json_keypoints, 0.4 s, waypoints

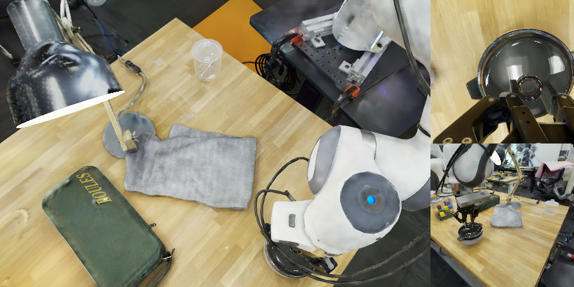R 565 359 95, 1 0 -100, 0 100 0, 31. Camera 768 338 786, -26 -37 -89, -82 58 0
{"arm": {"points": [564.7, 359.2, 215.3, 565.5, 333.6, 95.3, 565.3, 384.3, 95.2]}}

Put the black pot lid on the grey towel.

{"arm": {"points": [530.2, 328.6, 253.6, 530.8, 318.3, 133.7, 530.7, 338.4, 133.6]}}
